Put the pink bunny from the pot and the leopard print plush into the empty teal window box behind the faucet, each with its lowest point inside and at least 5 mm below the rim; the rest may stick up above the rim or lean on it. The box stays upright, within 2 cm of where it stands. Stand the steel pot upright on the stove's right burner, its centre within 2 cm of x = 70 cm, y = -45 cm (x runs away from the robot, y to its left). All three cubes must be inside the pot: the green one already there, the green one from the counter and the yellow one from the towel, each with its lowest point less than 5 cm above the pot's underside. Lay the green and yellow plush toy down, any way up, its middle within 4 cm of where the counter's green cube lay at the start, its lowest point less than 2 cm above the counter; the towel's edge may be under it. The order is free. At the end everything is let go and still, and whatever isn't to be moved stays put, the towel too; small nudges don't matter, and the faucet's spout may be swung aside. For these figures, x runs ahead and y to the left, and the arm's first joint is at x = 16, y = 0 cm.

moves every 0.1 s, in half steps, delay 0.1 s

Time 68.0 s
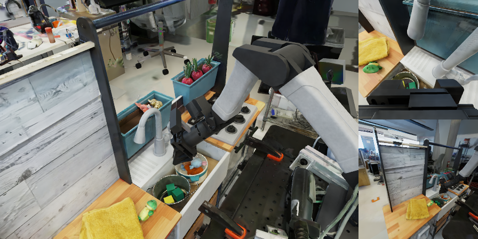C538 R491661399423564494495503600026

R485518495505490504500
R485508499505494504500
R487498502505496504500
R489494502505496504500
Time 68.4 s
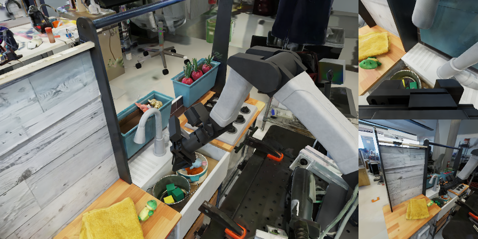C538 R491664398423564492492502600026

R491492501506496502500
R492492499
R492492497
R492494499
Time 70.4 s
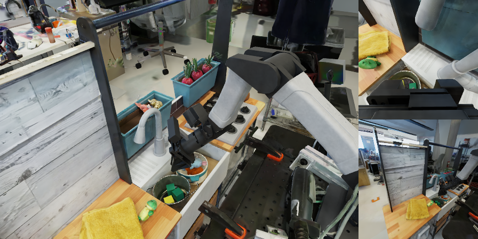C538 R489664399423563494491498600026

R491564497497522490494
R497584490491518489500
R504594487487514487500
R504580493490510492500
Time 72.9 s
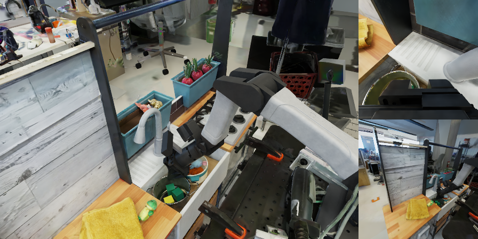C538 R487679398426567500500500600008

R502502501500500500492
R502502501500500500492
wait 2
R496472507499502504492
R489442515498504506492
R499424508485508506492
R506404500473512504492
R512378502468516506493
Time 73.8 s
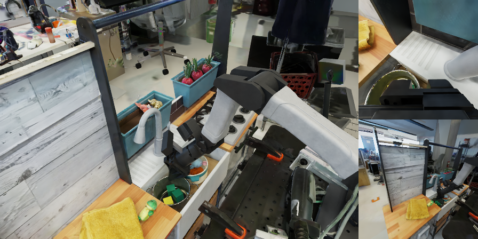C538 R488676397427569498502506600006

R520366496464520507494
R527356494470524507495
R527346494477526507494
R522330516488532511494
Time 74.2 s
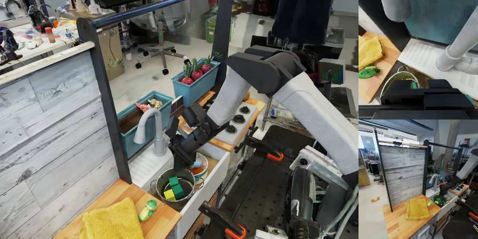C538 R494662396429571496515521597006

R528326529492540512494
R553350560494554511495
R572370586495564509495
R587400604497572508495
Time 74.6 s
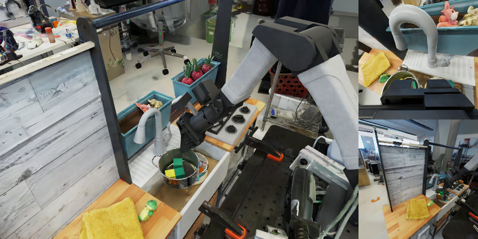C538 R502642403428569510536525590006

R594420610497574508495
R587420624503576510495
R580410639508576513495
R582428638507576511495
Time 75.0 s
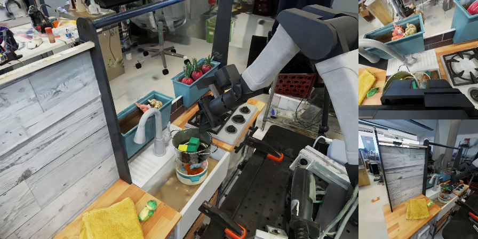C538 R519639419439571535569526568006

R584444638505576510495
R585446643506576508495
R588456638504576508495
R592466633499576508495
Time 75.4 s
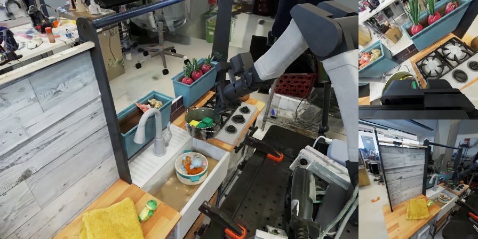C538 R534634441457570557589525537006

R592470633499578508495
R588470633502576507495
R583468634506572508495
R572468624508564507495
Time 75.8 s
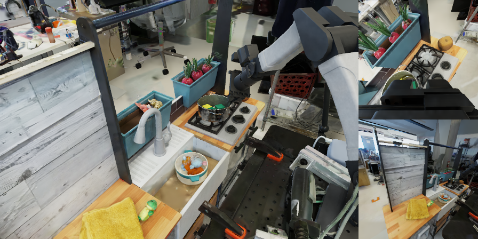C538 R548634460481572567597525500006

R565470613508558507495
R555474599508550507495
R547476592508544507495
R537480578510536508495
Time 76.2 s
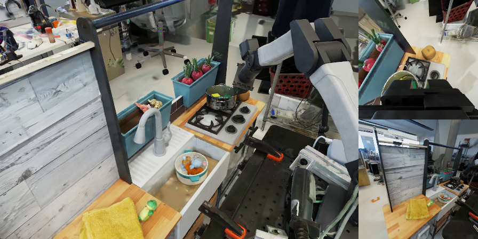C538 R557636475500573568594524475006

R527480568511530506495
R520484553509522505495
R514486547511516506495
R511484537511512506495
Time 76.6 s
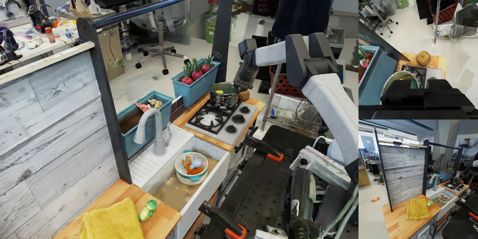C538 R560639482508572569590524465006

R509484530508508507495
R508480526507506504495
R506476525509504505495
R503470522509504505495
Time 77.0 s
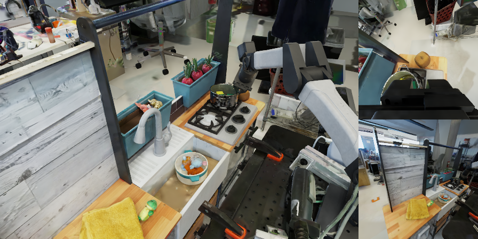C538 R561642484509572569589524462006

R504466520509504505495
R504464520509504505495
R504464518509504505495
R502466518509502505495
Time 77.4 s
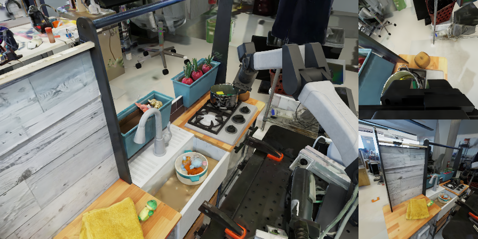C538 R561642484509572569589525462006

R503470516507502504495
R501470515507502504495
R498472512505500504495
R496482505
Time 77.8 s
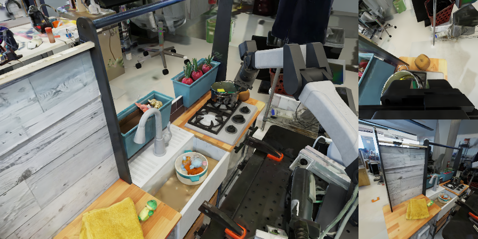C538 R562640486510570571588527461006

R493488502
R494490500
R496492501
R496492501
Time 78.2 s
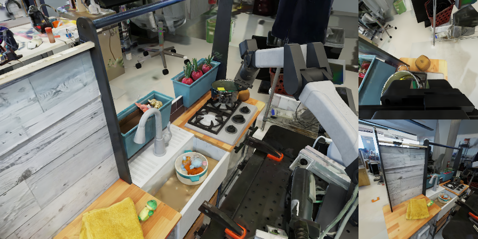C538 R562639486510570571588527461006

R496492501
R497492503
R497492503
R497496501
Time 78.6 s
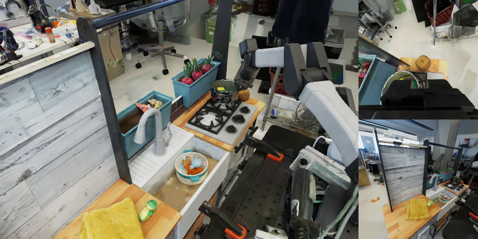C538 R562638486509570571588527461006

hold
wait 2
R501516492
R501534485497500501495
R500550481497500503495
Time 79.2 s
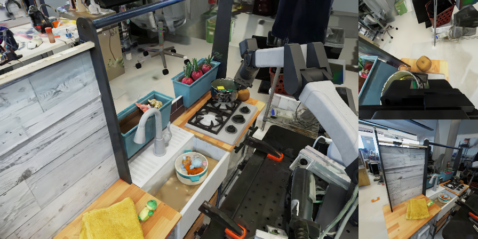C538 R562640486509569571588528462006

R499552483
R497528501505500504495
R497516508505500504495
R500522500
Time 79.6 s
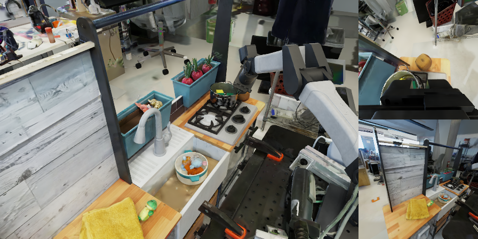C538 R561643487507567574588531463006

R502530494
R504530495
R504530495
R504530495
R504530495
R504530495
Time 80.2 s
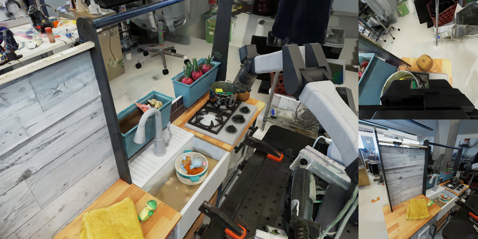C538 R561643487507567574588532464006

R504530493
R504530493
R504526493
R503514497
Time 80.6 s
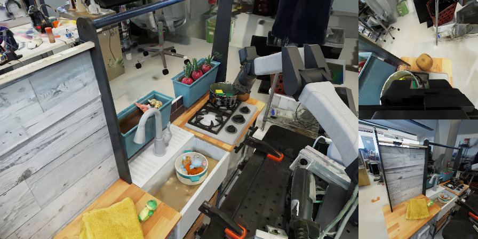C538 R561645487507567574587532463005

R504514495
R504512495
R504514495
R504514495
R504512495
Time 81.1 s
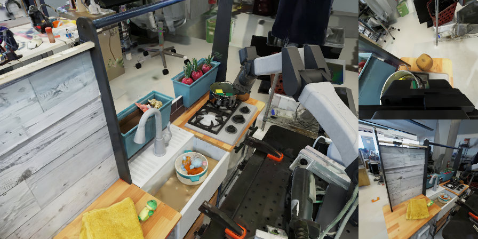C538 R561645488507567574587532463005

R503512492
R503512492
R503512492
R503512492
R502512494498500499529
R502512494498500499529
R503510492496500499523
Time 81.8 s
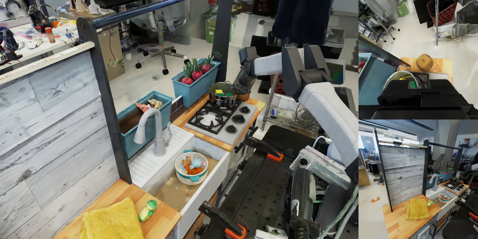C538 R561646487507567574587532463032

R499500497
R495486503
R494484504
R494482504
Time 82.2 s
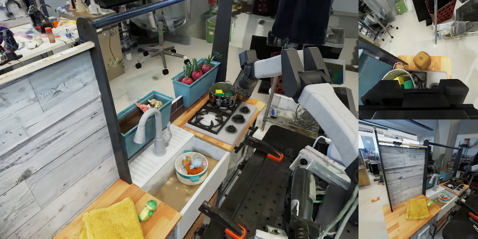C538 R562648486507569572587531462034

R494484504
R494484504
R496484505
R496438511510500501500
R497394520516500501500
R505374504515500501500
R510358495515500501500
R511366480515500501508
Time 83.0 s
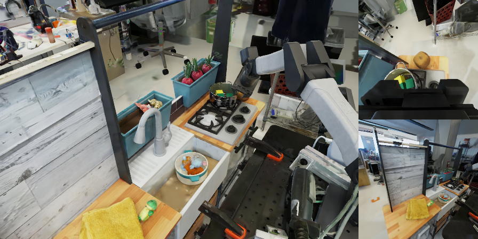C538 R562641483507569572587531462034

R513386468512500502508
R514426458506500500512
R515454456503500499506
R513472462503500499510
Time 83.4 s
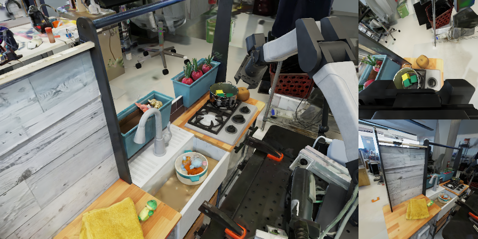C538 R563630476507568573587532462050

R511474468502500501505
R510468478504500499507
R508462488508500501500
R507454498510500501500
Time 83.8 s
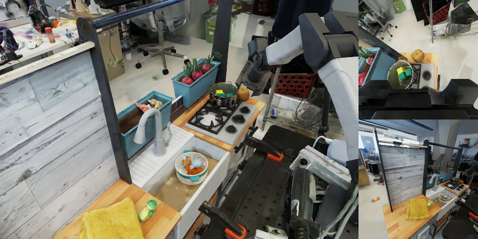C538 R564633469507571570587529461057

R506452502510500501500
R504452506510500501500
R505454510510500501500
R504454512510500501500
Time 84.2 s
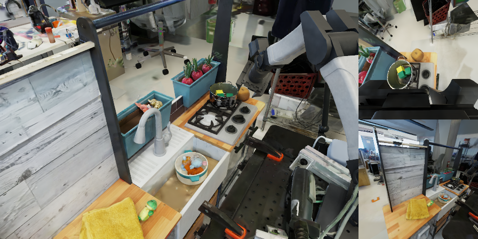C538 R565632468507571570587529461057

R504456512510500501500
R504456512510500501500
R504462512510500501500
R504476508506500500500
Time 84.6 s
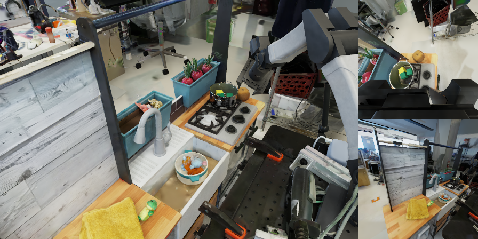C538 R565628470507568573587532462057

R503494499
R502508494
R500512494
R501506498
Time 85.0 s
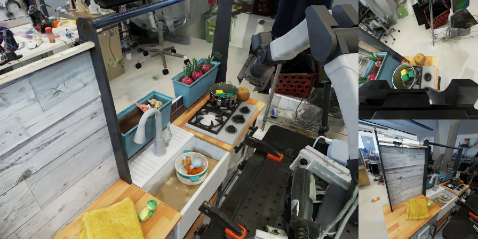C538 R565626470507567574587532463057

R500506500
R500504500
R498504499
R500504500
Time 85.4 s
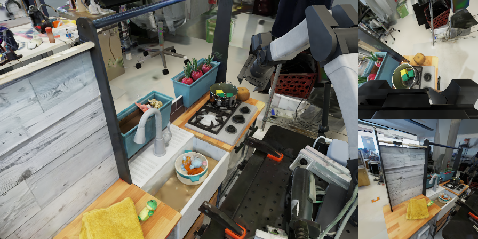C538 R565626470507567574587532463057

R500504500
R500504500
R498504499
R500504500
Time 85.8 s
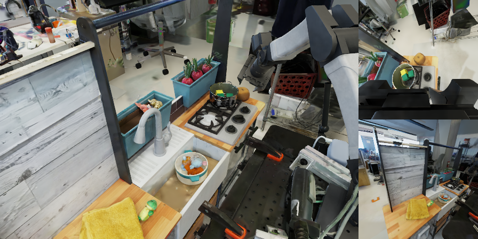C538 R565626470507567574587532463057

R500504500
R498504499
R500504500
hold
